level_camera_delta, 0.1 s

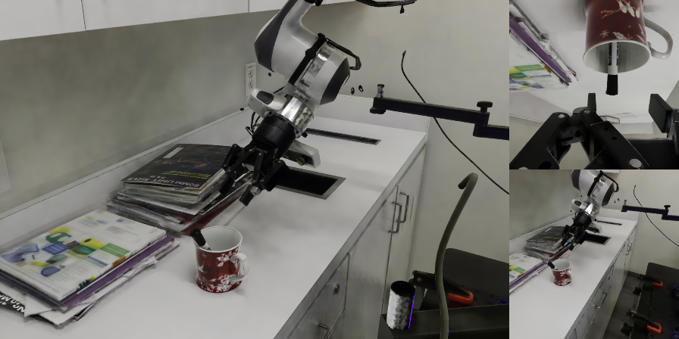R -39 377 779, -55 64 -54, 70 0 -71, 58. Camera 544, 0 38 92, 100 0 0

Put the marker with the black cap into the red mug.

R501498498500500500499
